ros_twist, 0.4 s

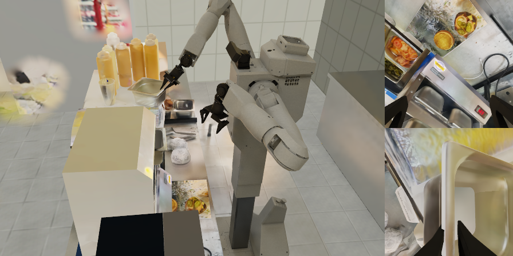R 506 -138 565, 68 15 -72, 71 -40 59, 13. L 292 245 551, 30 -3 -95, -64 74 -22, 89. Camera 529 1580 1467, -9 -82 -56, -99 11 0

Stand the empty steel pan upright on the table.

right_twist: {linear: {x: -0.001, y: 0.001, z: 0.025}, angular: {x: 0.00, y: -0.02, z: 0.01}}
right_gripper: {position: 0.000}
left_twist: {linear: {x: 0.000, y: 0.000, z: 0.000}, angular: {x: 0.00, y: 0.00, z: 0.00}}
left_gripper: {position: 0.089}
